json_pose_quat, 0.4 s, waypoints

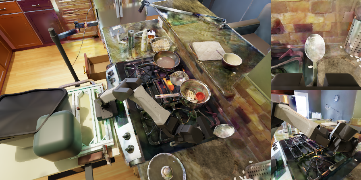R 455 -388 127, 93 -6 -35, -7 -100 -1, 7. Camera 60 -525 865, 16 56 -81, 96 -28 0
{"arm": {"position": [0.455, -0.388, 0.127], "rotation": [0.014, 0.822, -0.032, 0.569], "gripper": 0.007}}

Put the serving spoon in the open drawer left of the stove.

{"arm": {"position": [0.430, -0.365, 0.229], "rotation": [0.068, 0.794, -0.054, 0.602], "gripper": 0.000}}
